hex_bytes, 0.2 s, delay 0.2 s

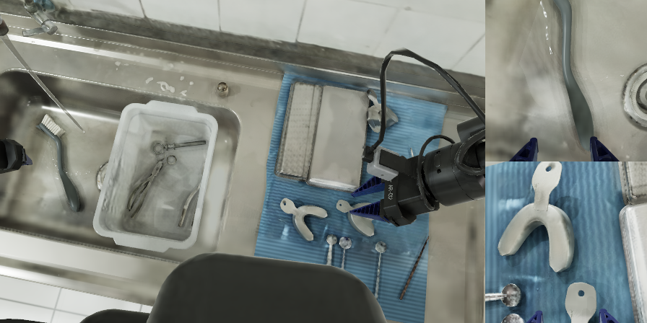R 209 738 138, -65 75 -7, 22 28 93, 35. L -437 772 222, 5 96 27, 98 -11 19, 33. Camera 935, 0 96 28, 100 0 0

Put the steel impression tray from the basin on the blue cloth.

8557D7731800800800A75800800800800800800ACC
